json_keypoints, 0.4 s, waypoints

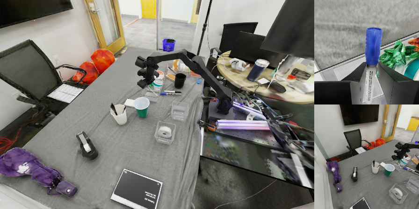R 536 -75 68, 23 -9 -97, -32 -95 1, 16. Camera 243 611 667, 20 -64 -74, -95 -30 0
{"arm": {"points": [507.6, -63.7, 184.3, 541.4, -57.5, 67.9, 529.7, -92.1, 68.3]}}

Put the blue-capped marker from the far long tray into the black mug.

{"arm": {"points": [509.0, -62.5, 180.9, 540.7, -58.9, 64.3, 531.3, -86.8, 64.6]}}
